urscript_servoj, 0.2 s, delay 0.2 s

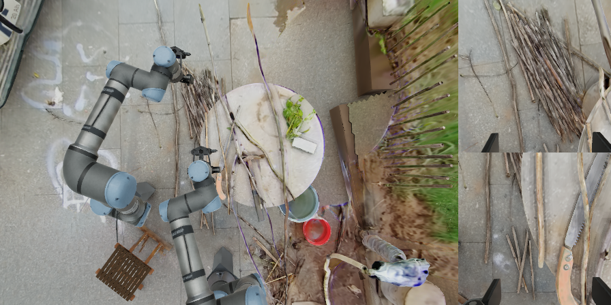R joints -30 -106 -93 -71 90 16, 410 88 188, 0 0 -100, 68 -73 0, 88. L joints -70 -111 -81 -78 90 -13, 641 443 222, -1 0 -100, 55 -84 0, 87. Camera 487 10 1507, 4 4 -100, 64 -77 0
servoj([-0.5315, -1.8488, -1.6271, -1.2449, 1.5714, 0.2860]) # right
rq_move(0) # right
servoj([-1.2230, -1.9354, -1.4142, -1.3680, 1.5737, -0.2338]) # left
rq_move(1) # left

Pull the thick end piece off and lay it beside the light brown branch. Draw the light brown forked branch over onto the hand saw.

halt
